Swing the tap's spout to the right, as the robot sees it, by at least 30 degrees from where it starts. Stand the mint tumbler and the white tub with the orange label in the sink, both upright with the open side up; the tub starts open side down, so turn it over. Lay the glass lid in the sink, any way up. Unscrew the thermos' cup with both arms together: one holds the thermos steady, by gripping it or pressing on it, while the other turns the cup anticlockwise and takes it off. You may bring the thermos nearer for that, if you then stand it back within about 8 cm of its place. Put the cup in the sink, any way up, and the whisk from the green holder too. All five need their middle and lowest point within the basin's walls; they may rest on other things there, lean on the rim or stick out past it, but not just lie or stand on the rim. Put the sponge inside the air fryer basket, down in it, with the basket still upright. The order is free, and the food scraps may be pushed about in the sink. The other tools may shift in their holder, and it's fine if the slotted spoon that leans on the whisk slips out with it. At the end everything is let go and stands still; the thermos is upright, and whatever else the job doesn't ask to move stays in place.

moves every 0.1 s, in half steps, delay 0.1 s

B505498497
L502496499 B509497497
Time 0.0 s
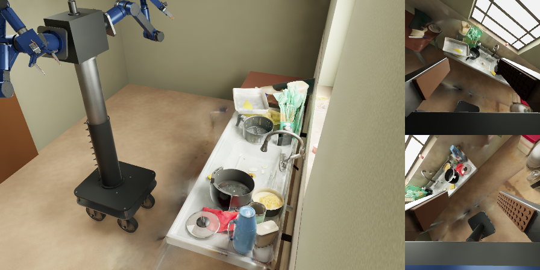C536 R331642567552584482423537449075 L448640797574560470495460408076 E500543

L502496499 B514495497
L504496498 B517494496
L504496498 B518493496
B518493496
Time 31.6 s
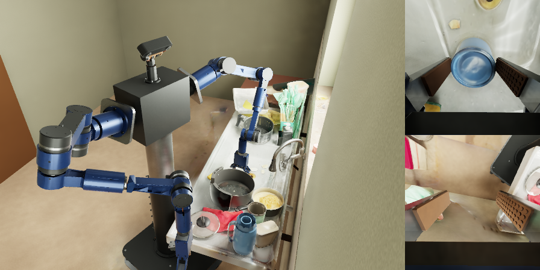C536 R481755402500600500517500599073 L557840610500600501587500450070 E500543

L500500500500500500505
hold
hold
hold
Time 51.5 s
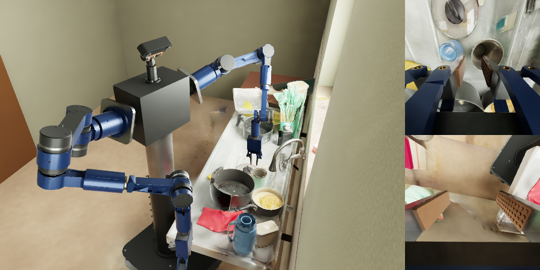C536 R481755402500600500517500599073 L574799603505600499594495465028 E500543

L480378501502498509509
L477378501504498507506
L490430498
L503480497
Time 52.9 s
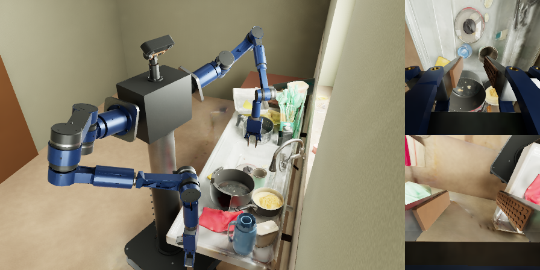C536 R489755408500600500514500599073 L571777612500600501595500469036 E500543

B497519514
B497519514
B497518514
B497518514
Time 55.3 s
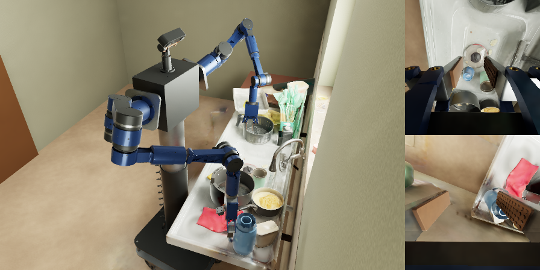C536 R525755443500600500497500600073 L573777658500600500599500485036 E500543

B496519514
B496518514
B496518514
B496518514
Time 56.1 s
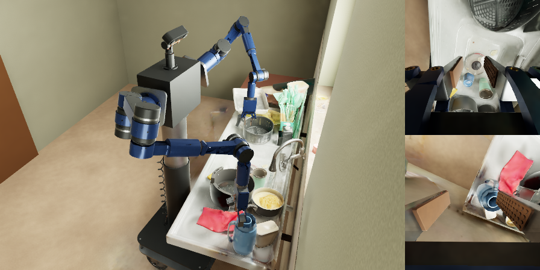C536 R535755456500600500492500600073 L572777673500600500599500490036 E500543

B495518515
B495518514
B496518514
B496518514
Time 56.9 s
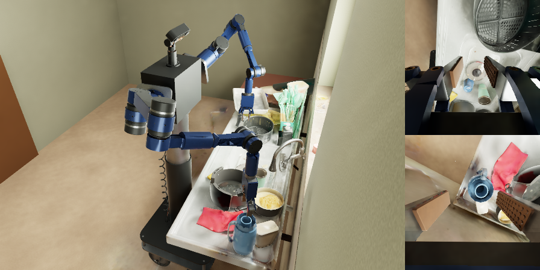C536 R544755468500600500487500599073 L570777687500600500600500495036 E500543

B495519514
B497514510
B498509507
hold
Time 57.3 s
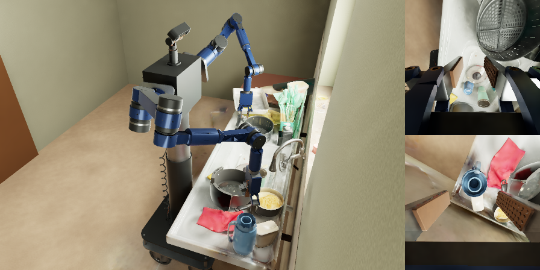C536 R548755474500600500485500599073 L569777693500600500600500497036 E500543

hold
hold
hold
hold
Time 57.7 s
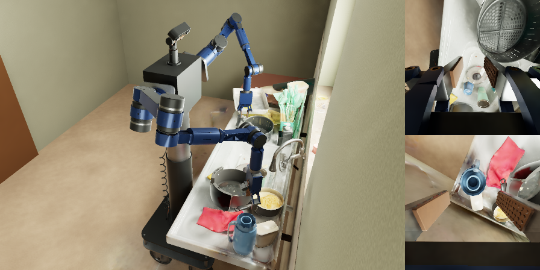C536 R548755474500600500484500599073 L568777694500600500600500497036 E500543

R518516508500498500500
R537530515500494500500
R554548525499490503500
R568560532499490503500
R573568539500488500500
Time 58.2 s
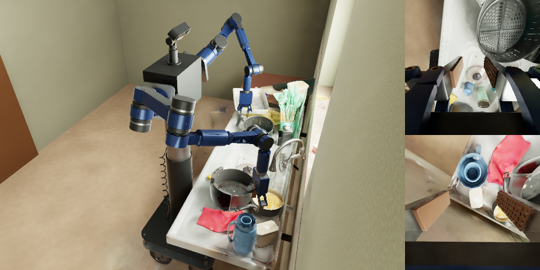C536 R560763478500600499479501598073 L568777694500600500600500497036 E500543

R574570538500486500500
R563574532501490502500
R552578531501492502500
R527582519
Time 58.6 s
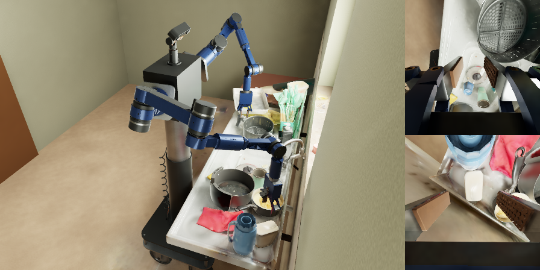C536 R574778484500600500471500596073 L568777694500600500600500498036 E500543

R509582511
R500580504
R497580503
R496548502
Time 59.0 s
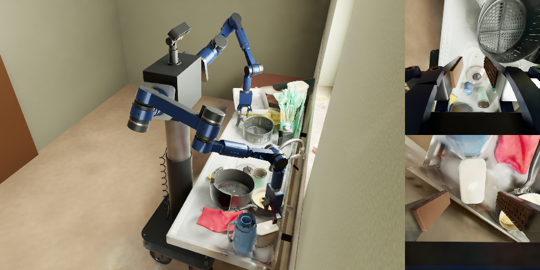C536 R576795486500600500471500596073 L568777694500600500600500498036 E500543

R496514502
hold
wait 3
R499510498
R498520494
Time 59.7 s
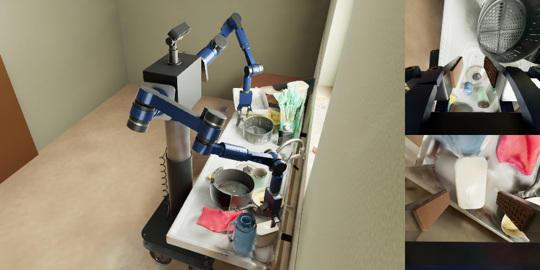C536 R575797486500600500471500596073 L568777694500600500600500498036 E500543

R500528496
R500534500
R499534503
R496534502
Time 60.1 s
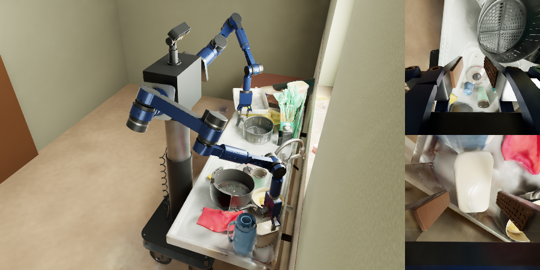C536 R575804485500600499470500596073 L568777694500600500600500498036 E500543

R498534501
R498536501
R499536503
R497534503
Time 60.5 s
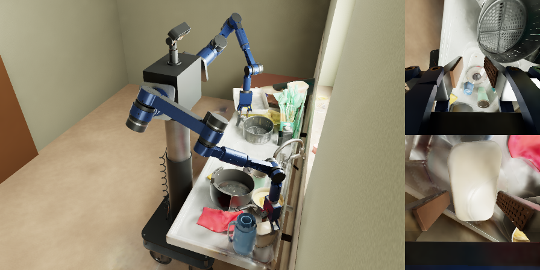C536 R576810484500600499469501595078 L568777694500600500600500498036 E500543

R497520503500500500492
R497510503500500500491
R497508503500500500490
R496508502500500500490
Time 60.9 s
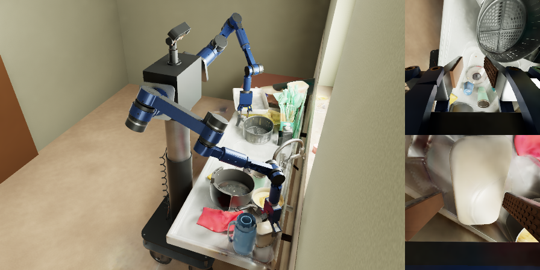C536 R576811483501600499469502595086 L569777693500600500600500497036 E500543

R496508502501500502490
R496506502 B499500506
R496506502 B499500507
R494506501 B499500509
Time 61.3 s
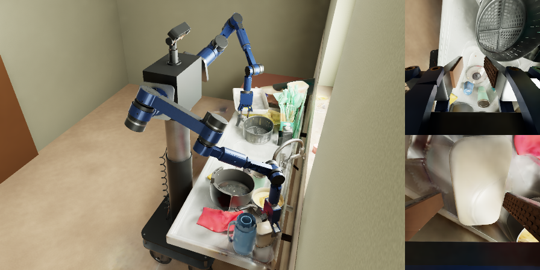C536 R576812483501600499472501596087 L569777692500600500600500496036 E500543

R496506500 B499500511
R496506500 B499500511
R494506502 B499500512
R494504501 B499500512
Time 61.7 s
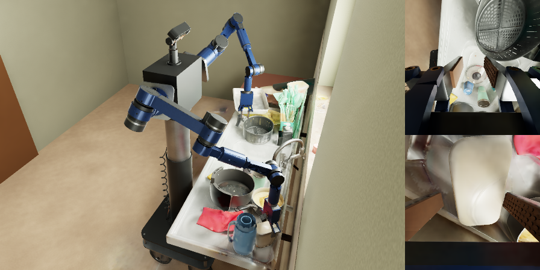C536 R576812483501600499472501596087 L569777692500600500600500496036 E500543

R495504498 B499500512
R496506500 B499500512
R494506502 B499500511
R494504501 B499500511
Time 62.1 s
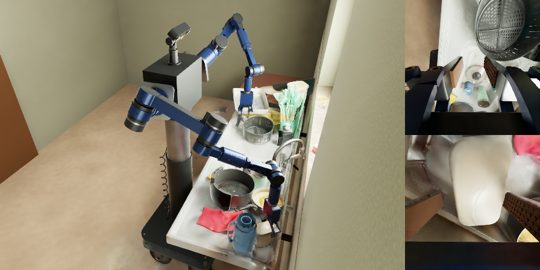C536 R576812483501600499472501596088 L569777692500600500600500496036 E500543

R496504500 B499500509
R496504500 B499500507
R496504500 B499500506
R496504500
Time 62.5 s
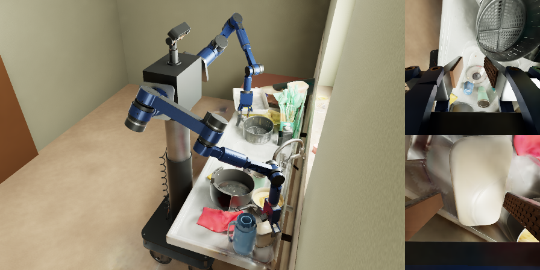C536 R576812483501600499471501596088 L569777693500600500600500497036 E500543

R496506500
R496506502
R496504502
R496504502
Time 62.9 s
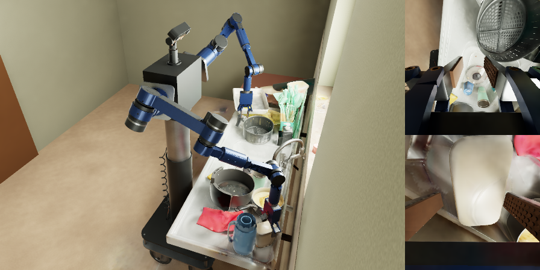C536 R576812483500600499471501596088 L569777693500600500600500497036 E500543

R496504502
R496488502
R496470502
R500500500500500500489 B500500500
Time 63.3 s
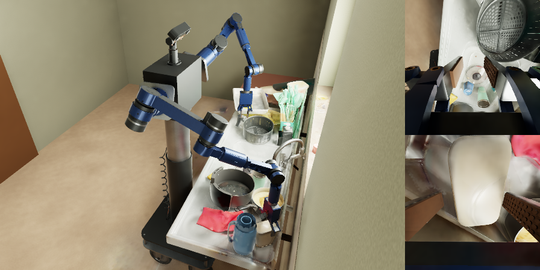C536 R575810485500600500470500595079 L569777693500600500600500497036 E500543

R500500500 B500500500
R496494510
R499496503
hold
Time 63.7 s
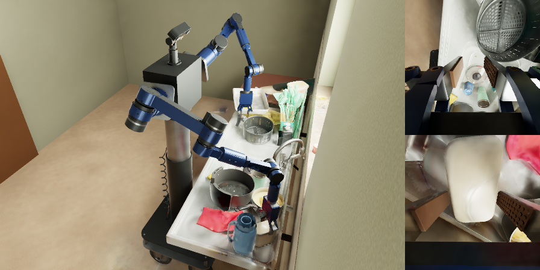C536 R574810486500600500470500595074 L569777693500600500600500497036 E500543

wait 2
R500508500
R501514502
R499516503
R499518503
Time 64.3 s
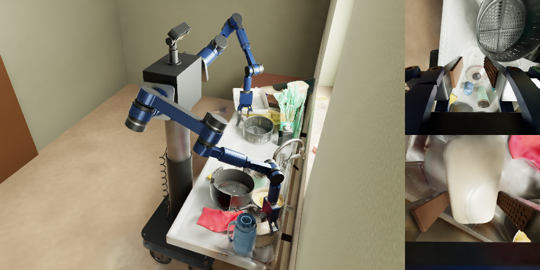C536 R574812485500600499471501596074 L569777693500600500600500497036 E500543

R499510503500500500495
R499504503501500502495
R500500500500500500492
R501500502500500500492
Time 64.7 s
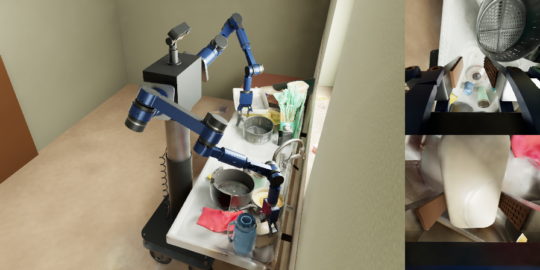C536 R574814486499600500470500595071 L569777693500600500600500497036 E500543

R500500500500498500492
R500500500500500500495
R498500501500500500495
R500500500500500500506
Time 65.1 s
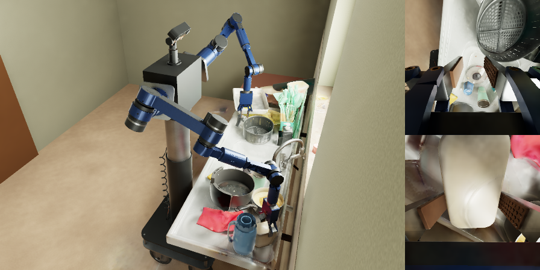C536 R574813486499600500470500595070 L569777693500600500600500497036 E500543

hold
hold
hold
hold
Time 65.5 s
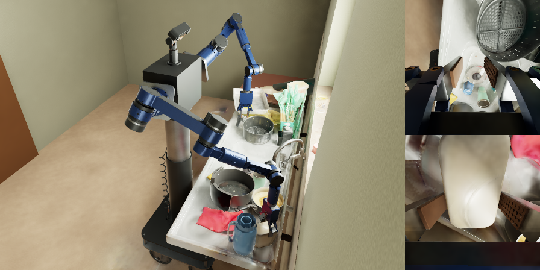C536 R574813485499600499470500596070 L569777693500600500600500497036 E500543

R505472502 L496504471492504501500
R510444502 L493506442485508500500
R515420500 L489508407476512499500
R517410504 L486508380468516501500
R520398511 L478506366463518500500
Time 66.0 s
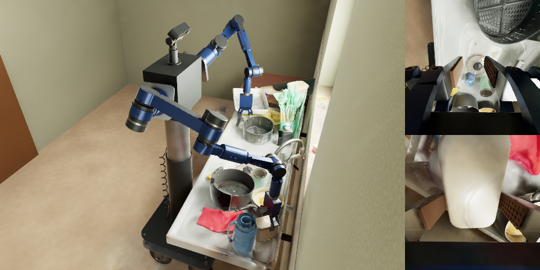C536 R576799486499600499470500595070 L567779674500599483599498488036 E500543

R519392520 L475504359463516500500
R521388530 L468498357463516500500
R521384539 L464494357461516501500
R516382548503502501500 L461488360462514503500
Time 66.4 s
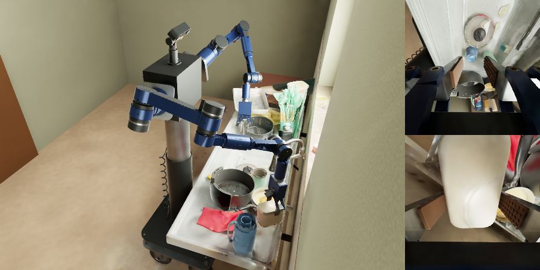C536 R579776493499600499470500595070 L562778643496590456597493477036 E500543

R510386550506504504500 L457484366462510503500
R474408561517520521500 L453478362460508504500
R441432571528534536500 L447474364460510504500
R426462570535540542500 L446468367460508504500
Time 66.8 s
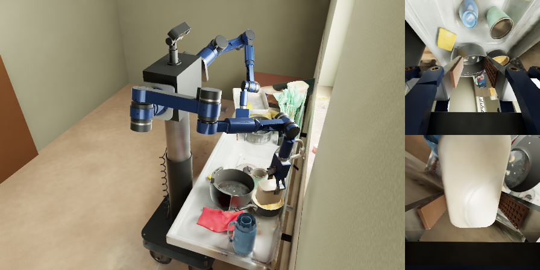C536 R573756506484598513485484598070 L553773614491572432595486473036 E500543

R421482564536544545500 L444464367461504506500
R422490552537544547500 L441456371458500504500
R427494548539544546500 L440450373458498504500
R435498542539544546500 L440446378458494509500
